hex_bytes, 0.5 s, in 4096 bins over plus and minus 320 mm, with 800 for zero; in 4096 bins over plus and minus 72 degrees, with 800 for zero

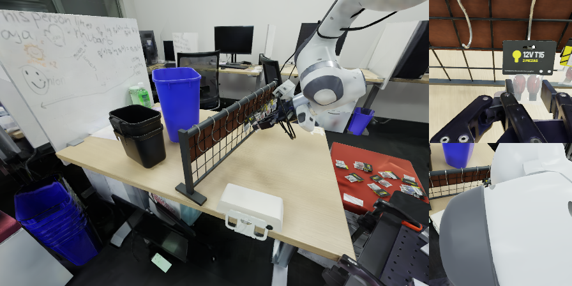R 174 324 633, -65 61 45, 56 0 83, 37. Camera 460, -1 54 84, 100 1 0

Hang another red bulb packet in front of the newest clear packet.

7FC8038227FE870800B41
